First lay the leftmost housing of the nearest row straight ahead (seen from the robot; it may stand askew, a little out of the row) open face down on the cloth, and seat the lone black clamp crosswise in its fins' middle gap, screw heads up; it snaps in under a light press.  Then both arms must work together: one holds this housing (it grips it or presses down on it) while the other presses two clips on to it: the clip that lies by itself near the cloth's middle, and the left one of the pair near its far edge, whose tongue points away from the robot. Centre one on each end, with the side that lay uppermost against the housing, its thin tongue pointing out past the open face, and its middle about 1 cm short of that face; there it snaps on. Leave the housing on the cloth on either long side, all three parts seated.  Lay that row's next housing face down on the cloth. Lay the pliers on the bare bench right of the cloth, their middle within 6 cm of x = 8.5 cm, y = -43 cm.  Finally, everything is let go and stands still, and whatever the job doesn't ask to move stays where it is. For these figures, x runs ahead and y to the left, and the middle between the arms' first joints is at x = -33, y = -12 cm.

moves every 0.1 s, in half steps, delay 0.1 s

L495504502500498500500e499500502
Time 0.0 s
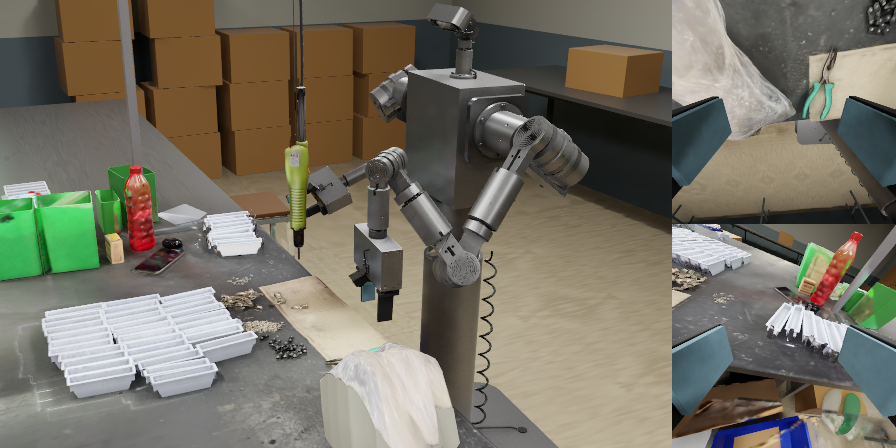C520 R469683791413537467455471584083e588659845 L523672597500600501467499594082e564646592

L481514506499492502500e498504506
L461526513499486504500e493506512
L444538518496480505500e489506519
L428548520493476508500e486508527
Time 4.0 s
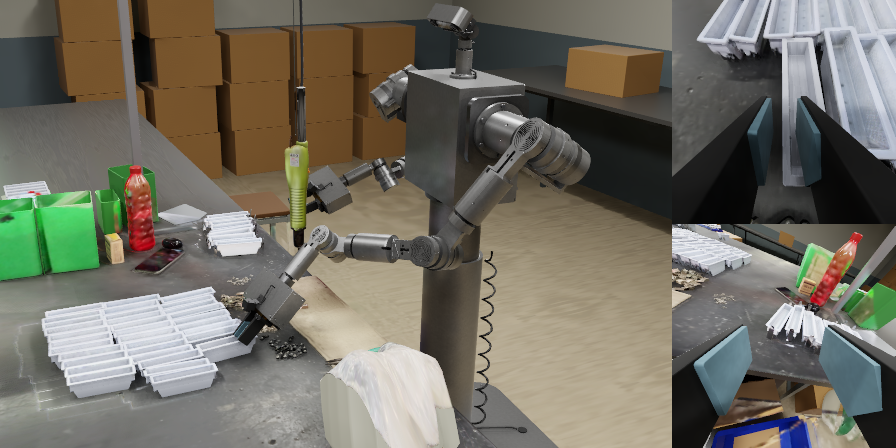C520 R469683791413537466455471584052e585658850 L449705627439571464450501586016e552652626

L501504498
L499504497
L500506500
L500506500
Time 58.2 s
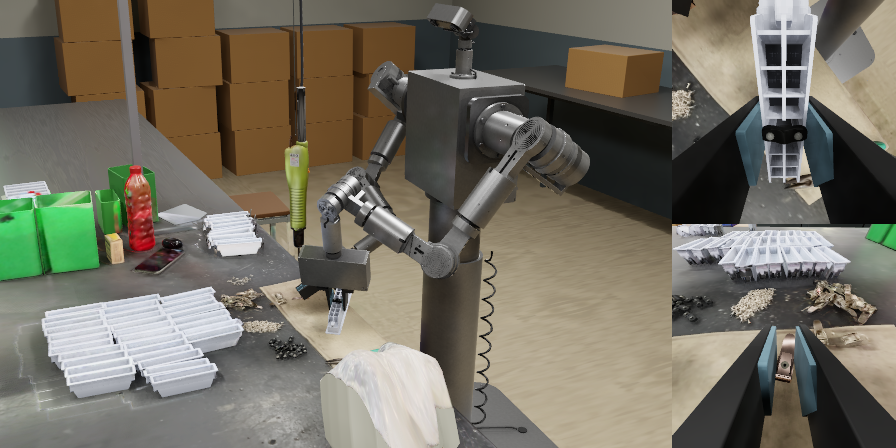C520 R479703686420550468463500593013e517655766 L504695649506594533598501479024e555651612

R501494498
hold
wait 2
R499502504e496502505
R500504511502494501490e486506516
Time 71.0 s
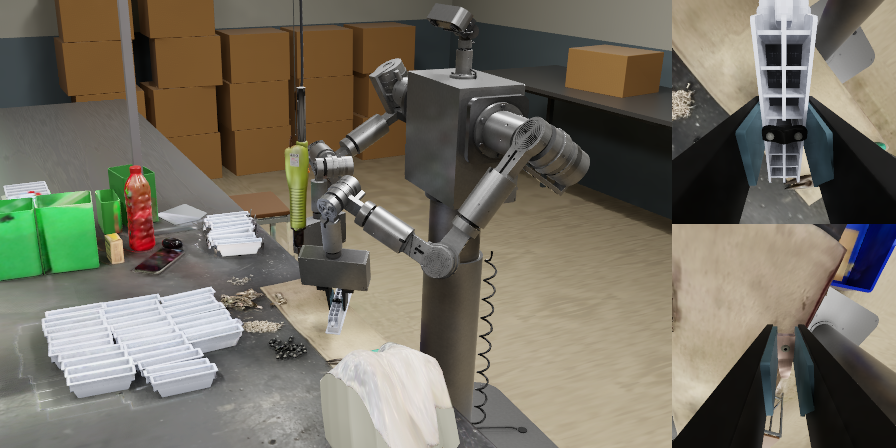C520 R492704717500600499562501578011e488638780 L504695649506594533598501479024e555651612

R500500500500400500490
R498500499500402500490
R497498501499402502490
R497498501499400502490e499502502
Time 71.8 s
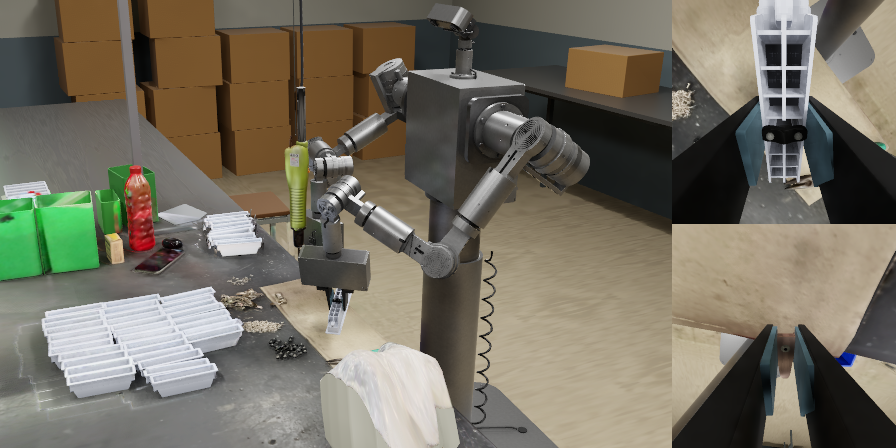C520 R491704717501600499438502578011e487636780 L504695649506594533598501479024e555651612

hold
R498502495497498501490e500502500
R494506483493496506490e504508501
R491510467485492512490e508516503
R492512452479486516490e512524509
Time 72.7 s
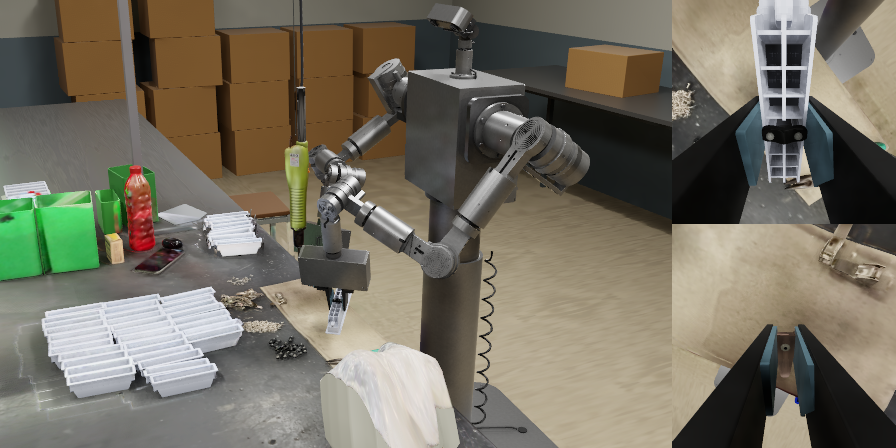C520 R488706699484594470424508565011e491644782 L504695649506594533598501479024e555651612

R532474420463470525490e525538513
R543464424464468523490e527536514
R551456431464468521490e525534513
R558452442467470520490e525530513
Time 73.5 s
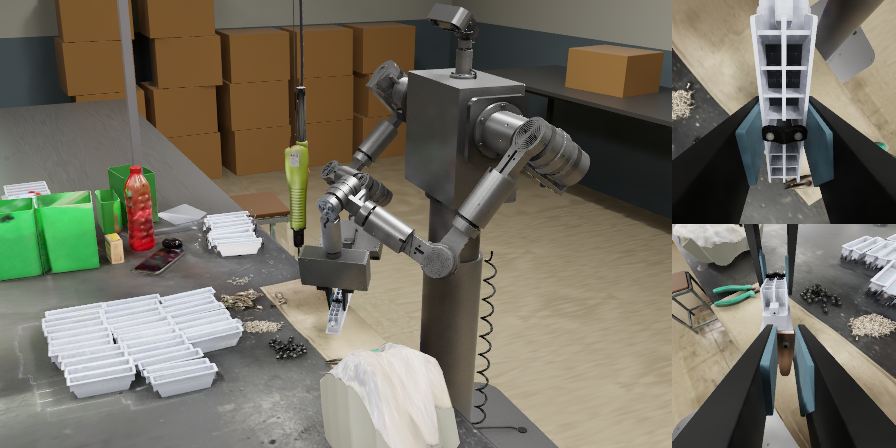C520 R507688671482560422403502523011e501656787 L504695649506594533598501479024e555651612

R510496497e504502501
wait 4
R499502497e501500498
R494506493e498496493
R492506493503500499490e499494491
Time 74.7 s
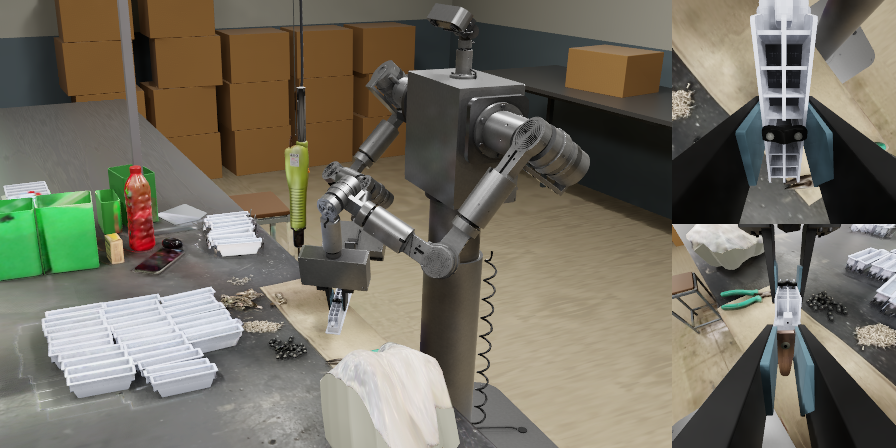C520 R508688669484558420402500520011e502657786 L504695649506594533598501479024e555651612

hold
R498502499499502502490
R497502497
hold
R497500497
R497502497
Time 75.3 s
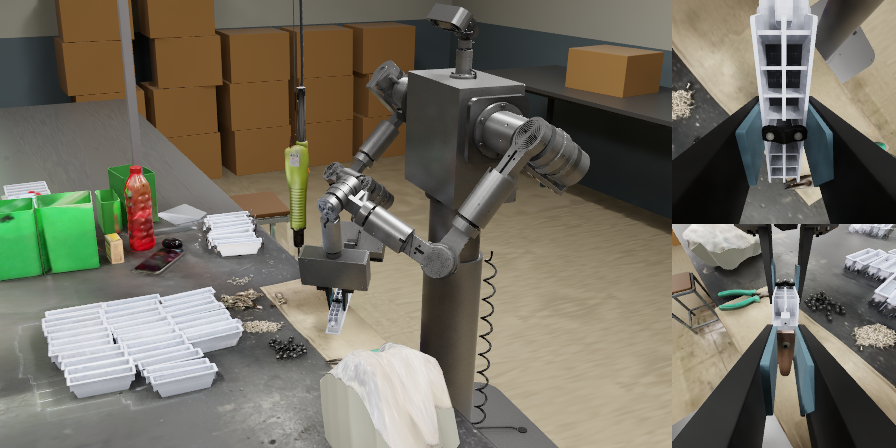C520 R508688669483558421402500521011e502657786 L504695649506594533598501479024e555651612

R498502495
R498502495
R498502495
R498502495
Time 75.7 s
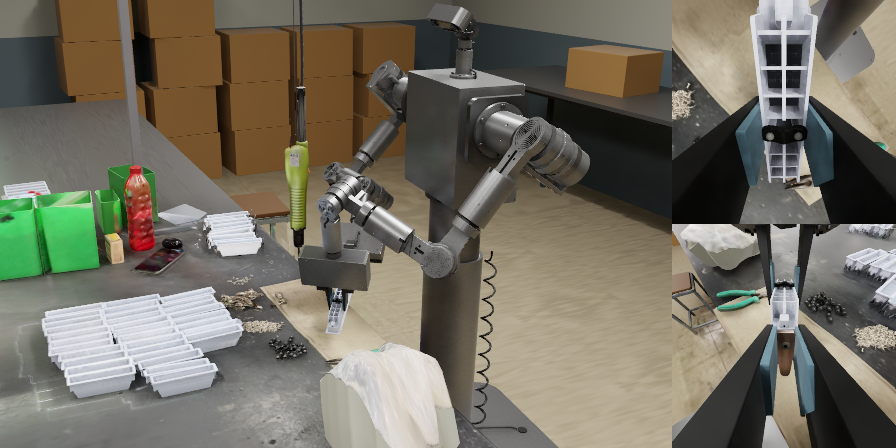C520 R507689668483558421402500521011e502657785 L504695649506594533598501479024e555651612

R500500496
R500500496
R498502495
R498502495
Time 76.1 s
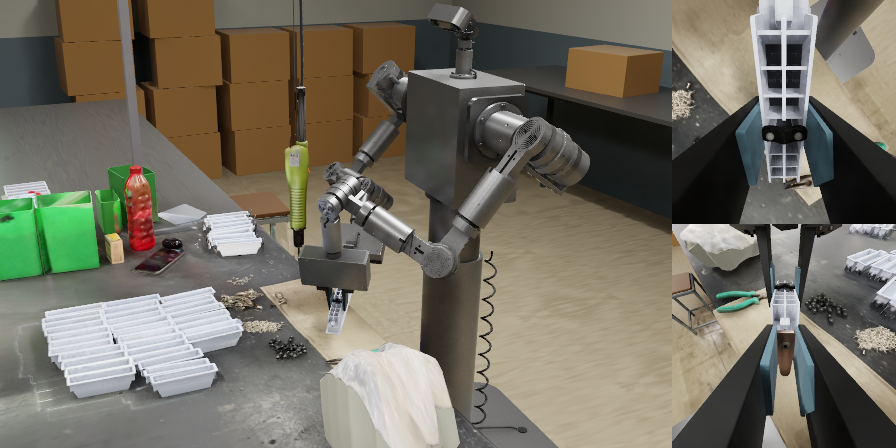C520 R507689667483558420402500521011e502656784 L504695649506594533598501479024e555651612

R498502495
R497502497e491492495
R497502497e491490495
R498502495
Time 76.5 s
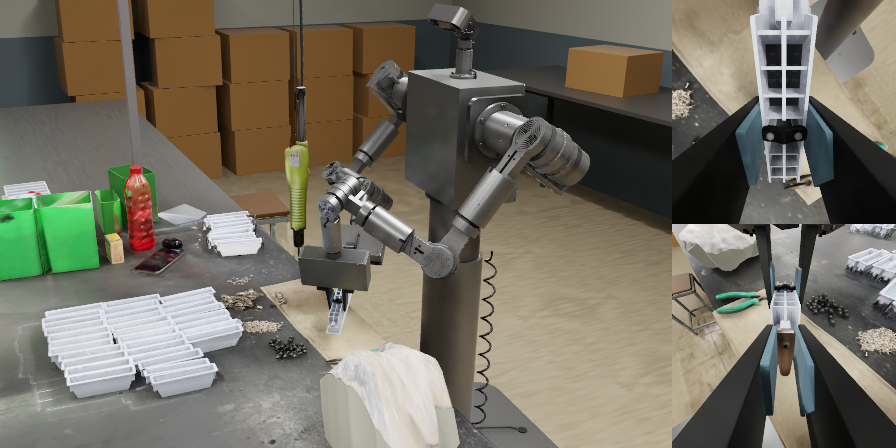C520 R507689666483558420402500521011e502655783 L505695649506594533598501479024e555651612

R498502495
R498502495
R498502495
R500502496
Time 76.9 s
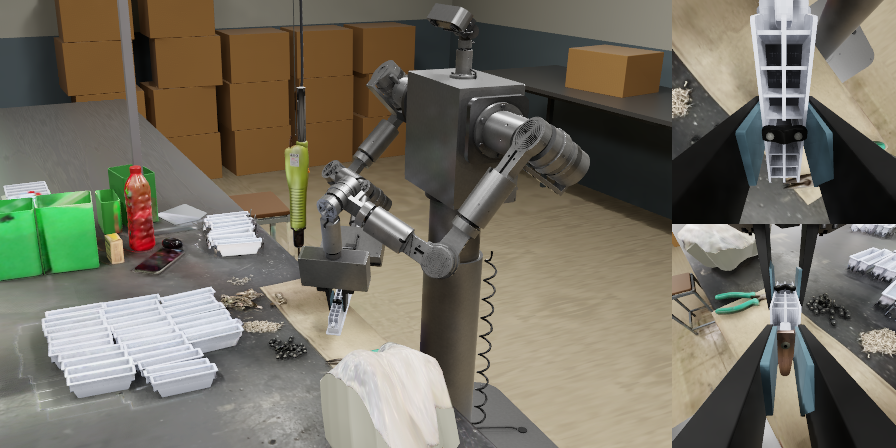C520 R507690665483558420402500521011e501655783 L505695648506594533598500479024e555651612

R497502497
R500500500
R500500500
R500500500
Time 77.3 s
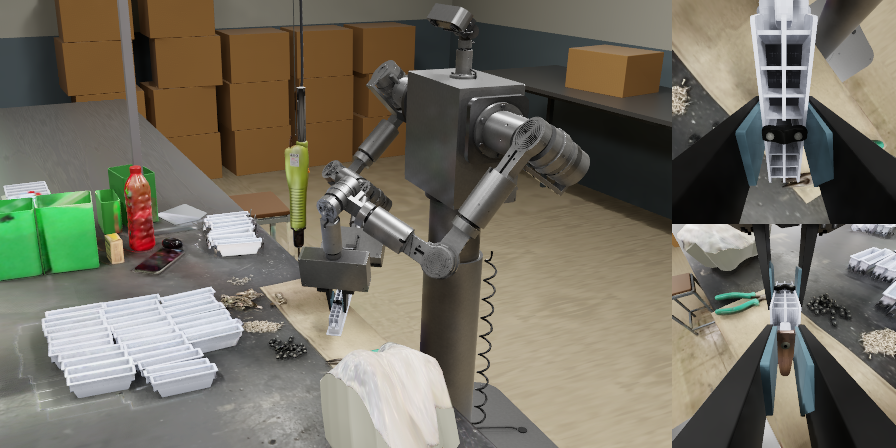C520 R507690664483558420402501521011e502655782 L505695648507594532598500479024e556651612

R499498502
R500498504
hold
R499500502
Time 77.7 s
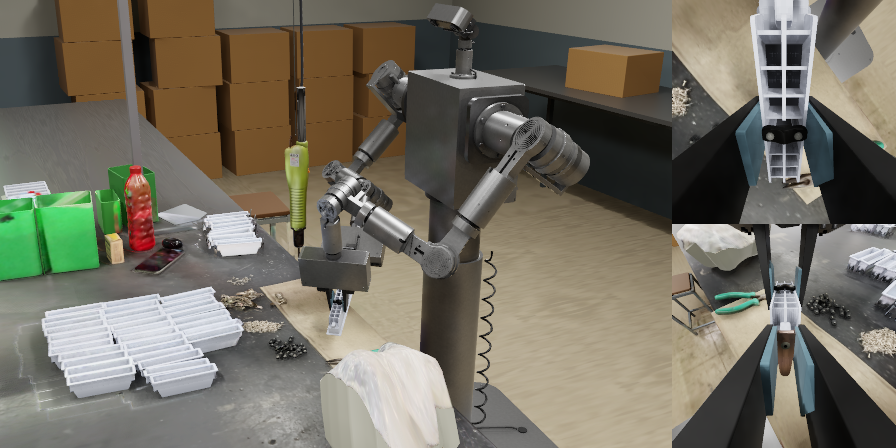C520 R507690665483558421402500521011e502655782 L505695648507594533598500479024e556651612

R499500504
R500498504
hold
hold
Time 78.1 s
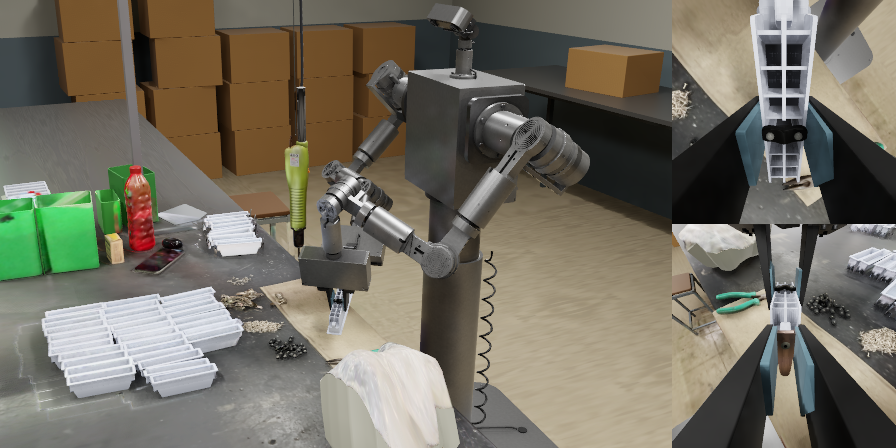C520 R508689665483558420402500521011e501655783 L505695649507594533598500479024e555651612

hold
hold
R500500500500500500514
R500500500500500500514
R500500500500500500507
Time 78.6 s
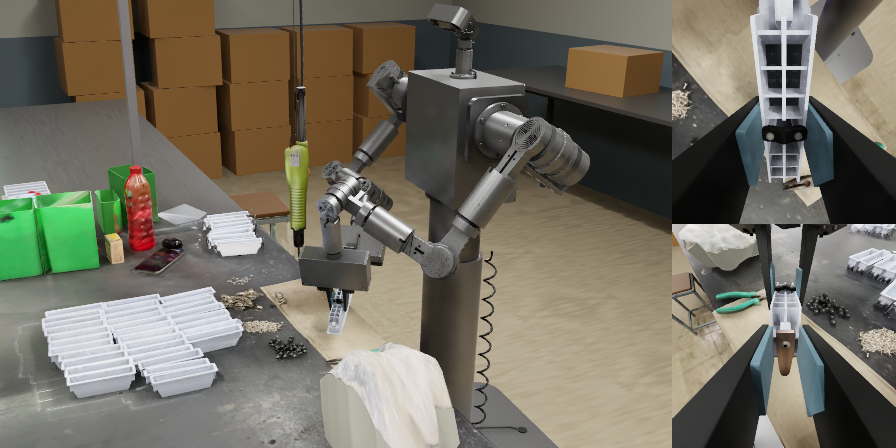C520 R508689665483558420402500521021e501655783 L505695649507594533598500479024e555651612

hold
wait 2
R503486514
R507470528
R507464533
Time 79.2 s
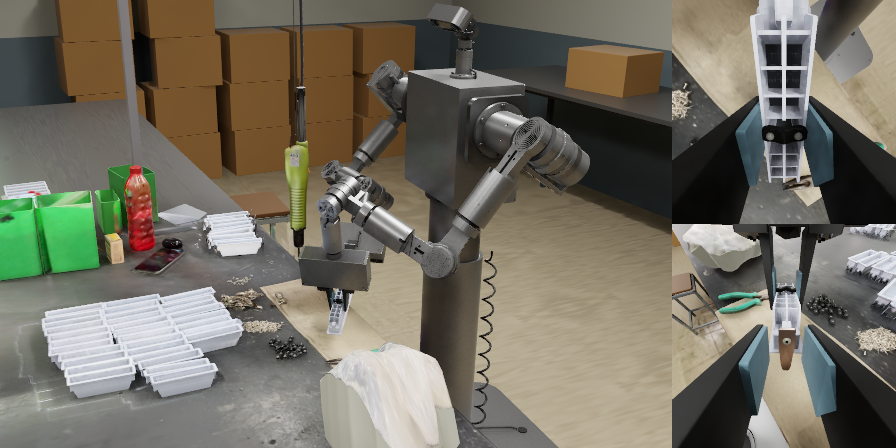C520 R508687667483558420402500521024e501655784 L505695649507594533598500479024e555651612

R507464533
R505480517
R499496502
hold
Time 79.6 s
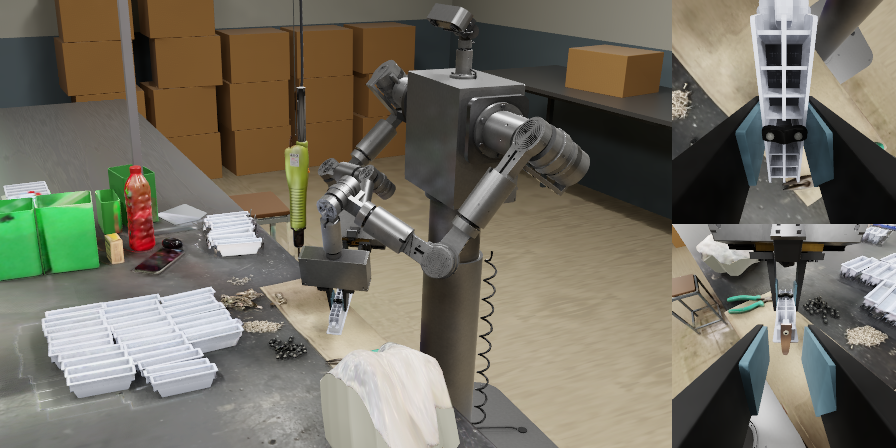C520 R509681672483558420402500521024e498654787 L505695649507594533598500479024e555651612

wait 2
R495506502500502500500e502502501
R478520502503512499500e506504496
R458538504505526498500e515506488
R442552506505534498500e521510484
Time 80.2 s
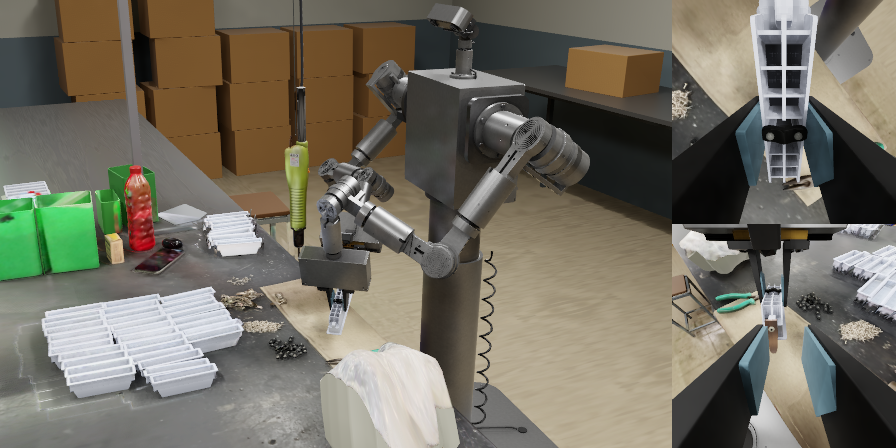C520 R505685673477559423404500529024e499655787 L505695649507594533598500479024e555651612

R431560513505542498500e525512484
R424562521504548501500e531514480
R421560528500550504500e536516479
R425552536497552508500e536514479
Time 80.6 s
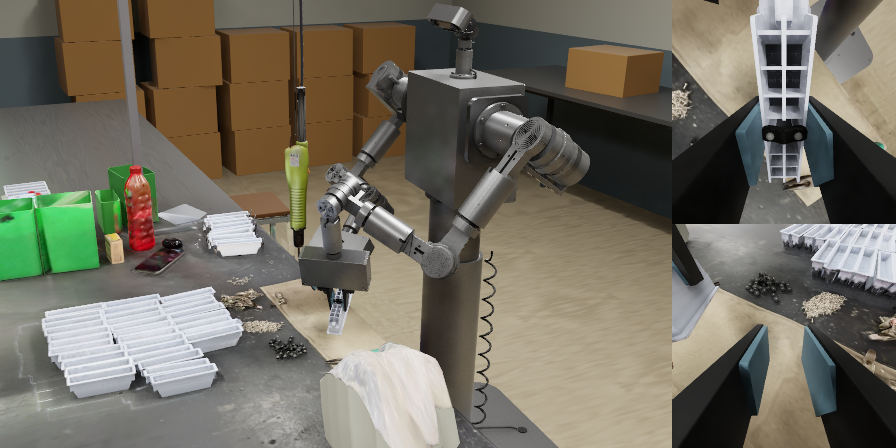C520 R488698677452561437420499560024e505657783 L505695649507594533598500479024e555651612

R432540541494550511500e538512478
R438526541491544514500e537512482
R449516541490540515500e534510483
R459506536490534515500e532508482
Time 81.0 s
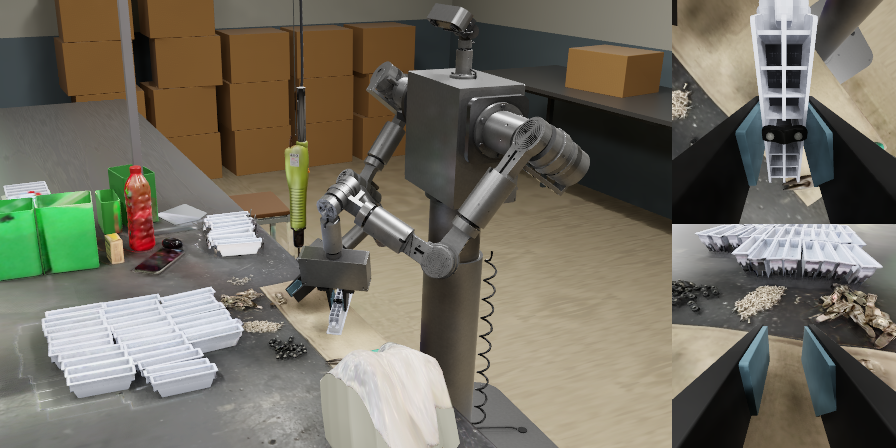C520 R473705686427552456448498585024e513660779 L505695649507594533598500479024e555651612

R471500527488524515500e526506488
R482498521491518512500e518504492
R489498513495510507500e511502493
R497498503e503502499
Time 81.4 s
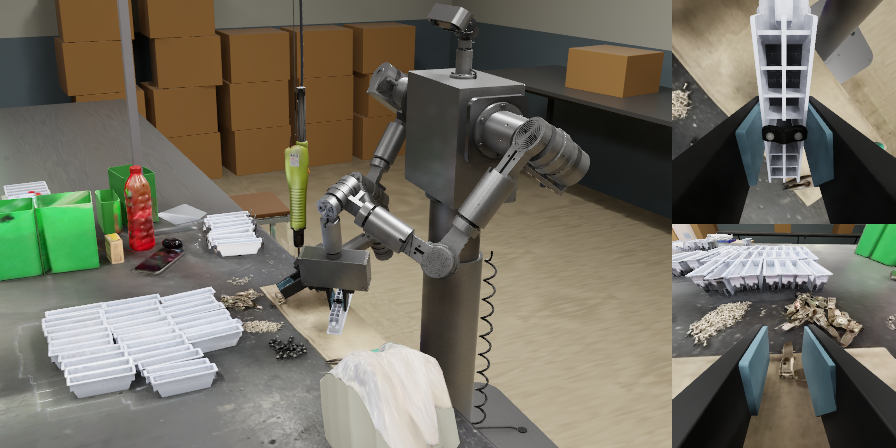C520 R467705692415542467464500593024e518661776 L505695649507594533598500479024e555651612

hold
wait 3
R496510499500504500500e509498488
R490522498500512500500e527492467
R490520498500514500500e530490464
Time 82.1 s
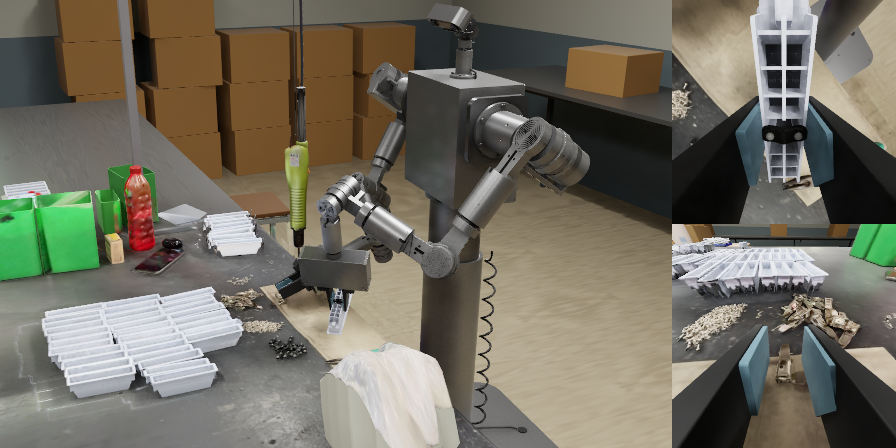C520 R465707693414541470467500595024e519661774 L505695649507594533598500479024e555651612

R496508499e515494482
hold
hold
hold
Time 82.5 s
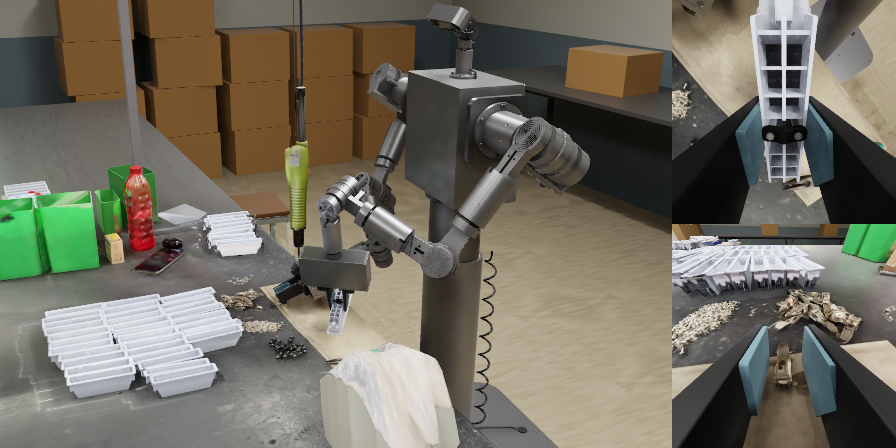C520 R465708692412541474472500596024e523660770 L505695649507594533598500479024e555651612

hold
R500502500
R500504500
R500506500
R500506500
R500504500
R500504500
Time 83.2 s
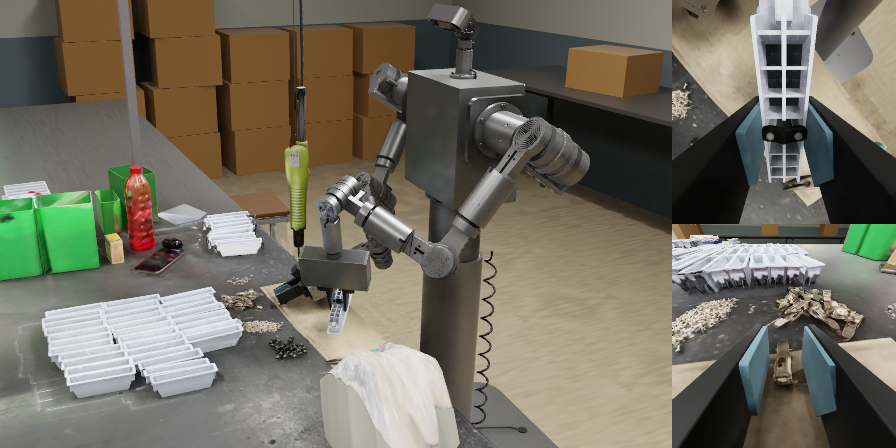C520 R465710692412541474472500596024e523660770 L505695649507594533598500479024e555651612

R500506500e491494497
R500506500e489494496
R499502497
R500504500
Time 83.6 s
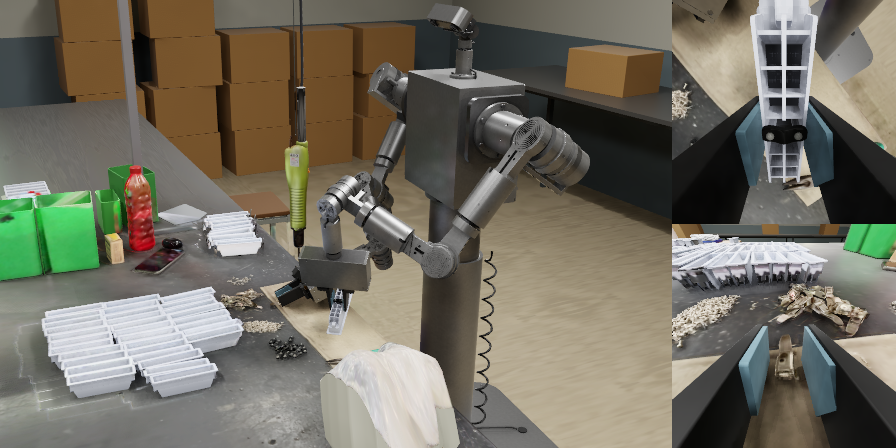C520 R465711692413541474472500596024e522659769 L505695649507594533598500479024e555651612

R500506500
R500506500
R500500500
R500500500
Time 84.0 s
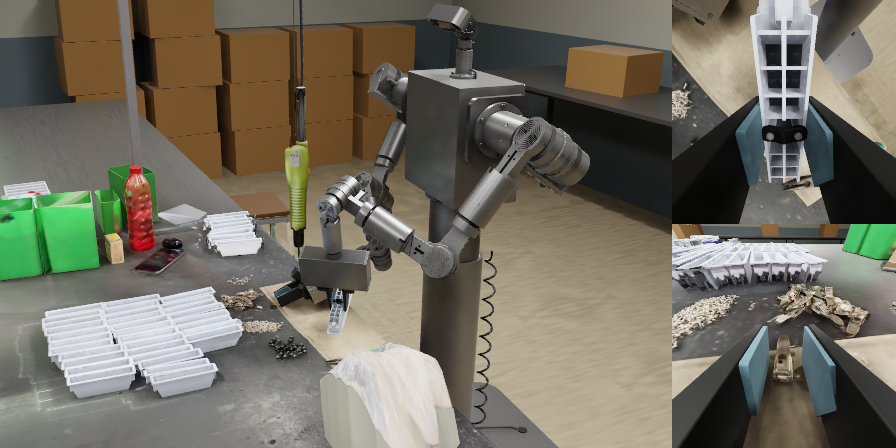C520 R465711692412540474472500596024e523659769 L505695649507594533598500479024e555651612

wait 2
R500496500
R500492500
R500494500
hold
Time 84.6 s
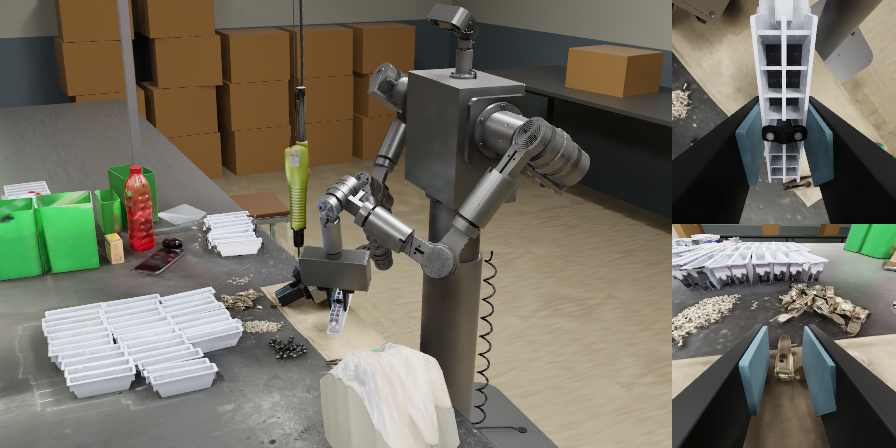C520 R465711692413541474471500596024e523659769 L505695649507594533598500479024e555651612

hold
hold
R500500500500500500476
R500500500500500500476
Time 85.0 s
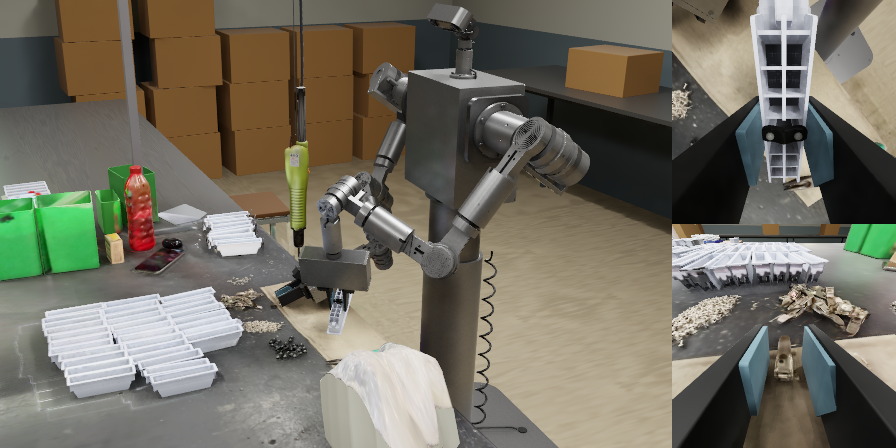C520 R465711692413541474471500596018e522659769 L505695649507594533598500479024e555651612

R498500499500500500490
R500500500500500500490
R500500500500500500490
R500480500
R500460500
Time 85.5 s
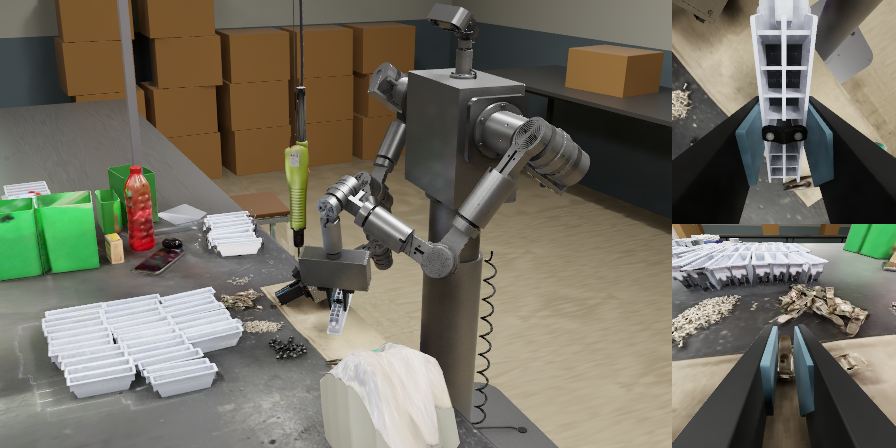C520 R465710692413541474471500596011e522659769 L505695649507594533598500479024e555651612

R498456499
R498456499
R500476500
R500496500
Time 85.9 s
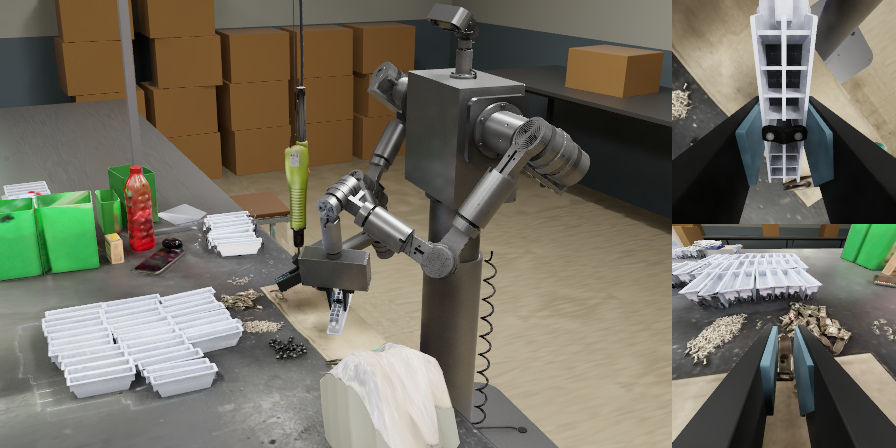C520 R465701692413541474471500596011e518658771 L505695649507594533598500479024e555651612

hold
hold
Re497500503
R504500501500494500490e490502511
R511500504500488500490e478504524
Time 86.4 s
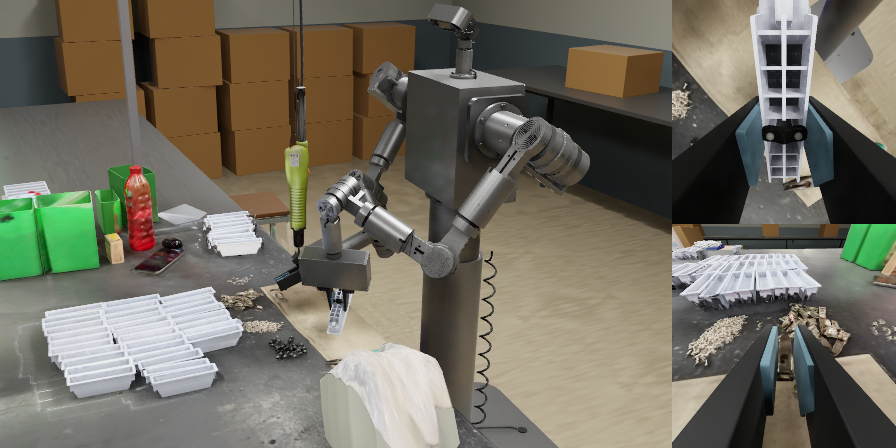C520 R466701692413541473471500596011e517658772 L505695649507594533598500479024e555651612

R517504511503486499490e469504531
R522506517503482499490e464504540
R530508524503480497490e458502550
R534510534504478495490e455500554
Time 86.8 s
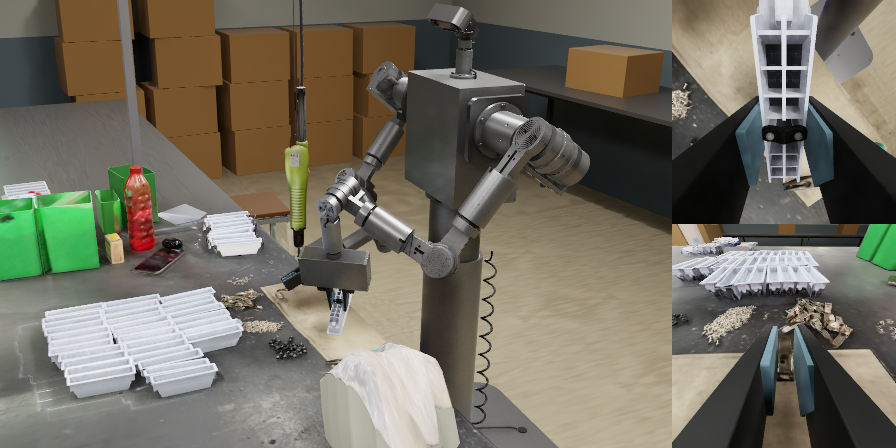C520 R470701694417542463459500591011e510659779 L505695649507594533598500479024e555651612

R538512542505478493490e454496560
R540514553508478490490e456494561
R541510556508480490490e460492562
R540508560508484490490e466490556
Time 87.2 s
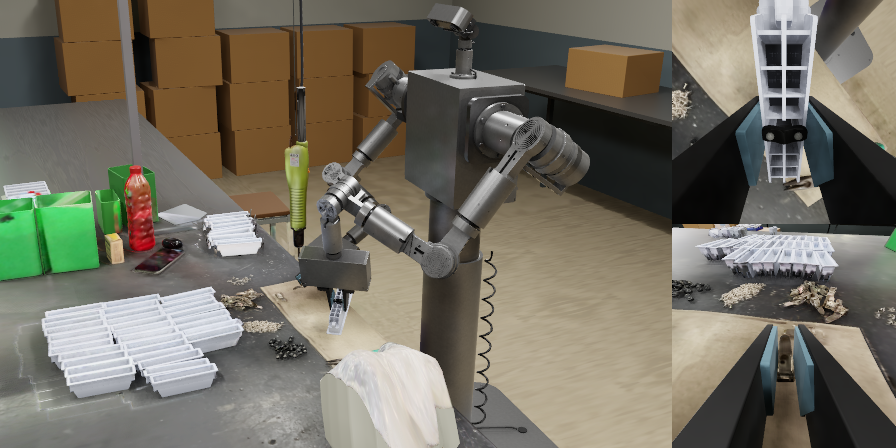C520 R480703704428549451444499583011e501658792 L505695649507594533598500479024e555651612

R537508556506486489490e470490551
R531504548506488489490e475490544
R522502538505492491490e483492534
R513500522501496496490e490494520
